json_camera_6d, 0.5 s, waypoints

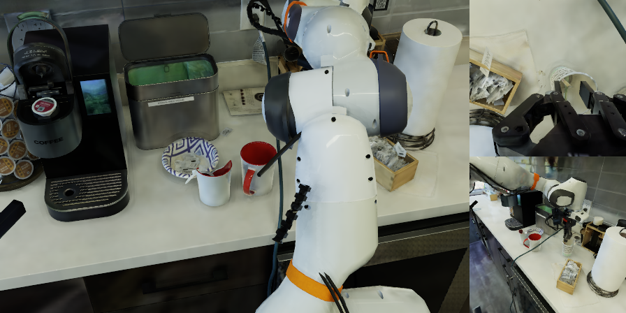R 220 -136 1381, -12 73 67, -88 -39 27, 34. Camera 974, 0 -75 -66
{"arm": {"position": [0.220, -0.136, 1.381], "rotation": [-0.459, 0.560, -0.690, -0.881, -0.388, 0.271], "gripper": 0.034}}

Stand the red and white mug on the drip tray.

{"arm": {"position": [0.216, -0.172, 1.332], "rotation": [-0.449, 0.578, -0.682, -0.887, -0.379, 0.262], "gripper": 0.035}}
